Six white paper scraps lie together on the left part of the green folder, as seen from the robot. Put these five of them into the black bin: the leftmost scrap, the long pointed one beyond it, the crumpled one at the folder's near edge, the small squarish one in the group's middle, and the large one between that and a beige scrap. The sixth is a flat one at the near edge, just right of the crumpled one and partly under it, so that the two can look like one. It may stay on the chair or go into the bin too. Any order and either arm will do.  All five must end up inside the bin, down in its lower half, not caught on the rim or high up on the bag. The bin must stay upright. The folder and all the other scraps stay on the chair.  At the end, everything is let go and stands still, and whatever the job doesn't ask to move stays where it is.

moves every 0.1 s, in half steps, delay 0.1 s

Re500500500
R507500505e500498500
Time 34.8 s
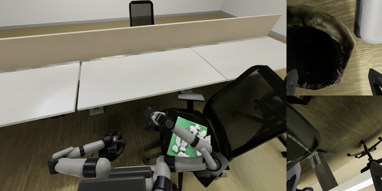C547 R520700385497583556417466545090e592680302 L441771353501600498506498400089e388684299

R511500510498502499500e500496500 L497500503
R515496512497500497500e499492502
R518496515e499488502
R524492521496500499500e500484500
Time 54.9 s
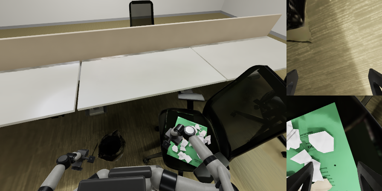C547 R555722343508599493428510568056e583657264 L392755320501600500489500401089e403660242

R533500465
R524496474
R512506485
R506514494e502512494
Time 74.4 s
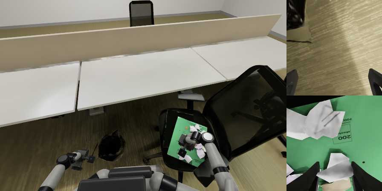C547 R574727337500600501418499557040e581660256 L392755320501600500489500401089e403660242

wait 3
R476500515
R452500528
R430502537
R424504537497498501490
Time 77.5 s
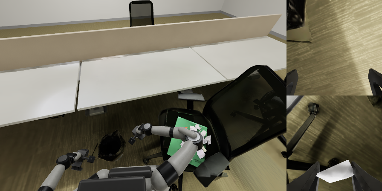C547 R492748365494600504422493562040e568664323 L392755320501600500489500401089e403660242

R426532510504500506490
R424532512504500508490
R426534512504500508490
R429534509504500508490
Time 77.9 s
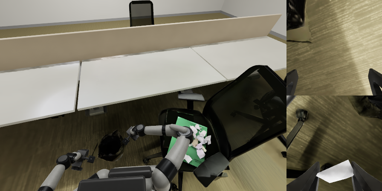C547 R477756368491599507423489562040e559671334 L392755320501600500489500401089e403660242

R428534507504500508490
R425536508504500508490
R427536509504500508490
R426536506503500510490
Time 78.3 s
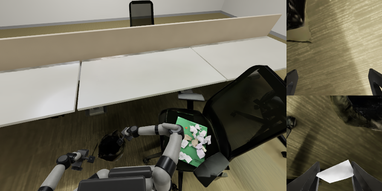C547 R467762370489599508423486563040e551678341 L392755320501600500489500401089e403660242

R426536506505500510490
R428536505506500508490
R430538501504500508490
R429540503504500508490
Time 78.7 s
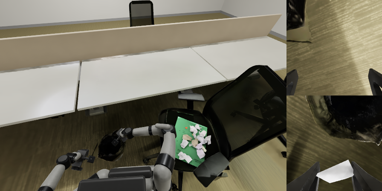C547 R454769372484598511424481563040e542686345 L392755320501600500489500401089e403660242

R431540504504502508490
R432542502504502508490
R431544497503500510490
R434544496503500510490
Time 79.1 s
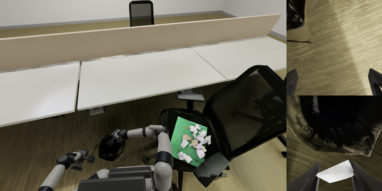C547 R442777374480597513426476563040e531695347 L392755320501600500489500401089e403660242

R436544497504500508490
R440542496504500508490
R444534495504498508490
R453528494502498507490
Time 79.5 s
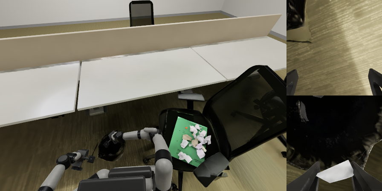C547 R432786376477596516428472564040e522703347 L392755320501600500489500401089e403660242

R468514493502498505490
R473512493
R473512497502500505490
R474514495502500507490
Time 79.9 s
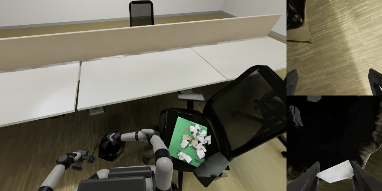C547 R428789376476596517429471564040e518707346 L392755320501600500489500401089e403660242

R475512493
R478510497
R478508497
R477508494
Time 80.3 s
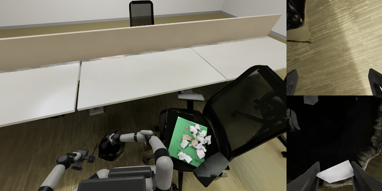C547 R425792376475595517429470564040e516709345 L392755320501600500489500401089e403660242

R477508494502500505490
R481504493502498505524
R487502494501498503524
R491498497501500503522
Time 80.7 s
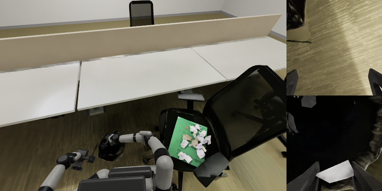C547 R424794376474595517429469564049e514710344 L392755320501600500489500401089e403660242

R491498497501500503505
R491498495
R491498495
R492498497
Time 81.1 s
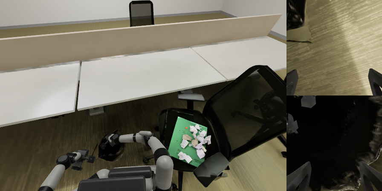C547 R423794376474595518430469564063e514711344 L392755320501600500489500401089e403660242

R496500499
hold
hold
hold
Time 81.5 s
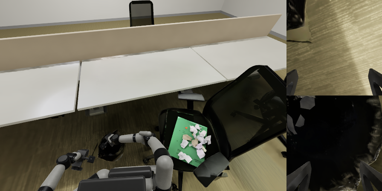C547 R423794376473595518430468563063e514710344 L392755320501600500489500401089e403660242

hold
R520478498498500499500
R541458497497502497500
R569438503494504492500
R591432513494508487500
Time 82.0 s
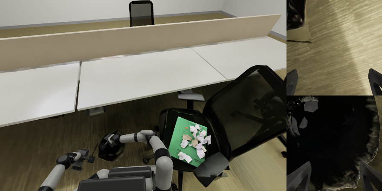C547 R425788372472595516429469563063e519707346 L392755320501600500489500401089e403660242

R597428513496508488500
R597430508495506490500
R600434505493506489500
R601434508495508490500
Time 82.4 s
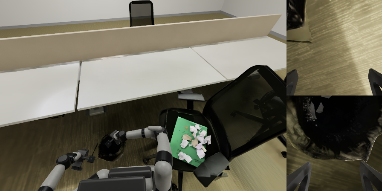C547 R442775372478597512428476565063e533695347 L392755320501600500489500401089e403660242

R602434506495506490496
R601436503495506490500
R602436504495506490500
R600438499494506492500
